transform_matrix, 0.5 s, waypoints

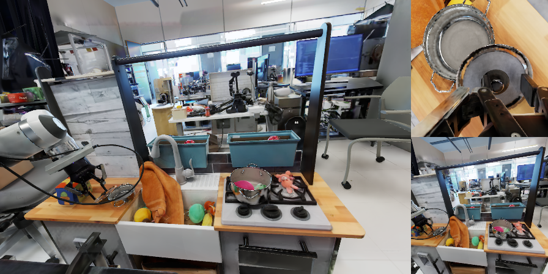R 628 161 41, -2 -40 -92, -78 58 -24, 42. Camera 190 -370 423, 92 19 -35, 16 -98 -11
matrix: -0.626 -0.779 -0.021 0.628 -0.709 0.581 -0.400 0.161 0.324 -0.236 -0.916 0.041; gripper: 0.042

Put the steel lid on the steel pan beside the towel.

matrix: -0.623 -0.782 0.015 0.640 -0.708 0.556 -0.436 0.160 0.332 -0.282 -0.900 0.034
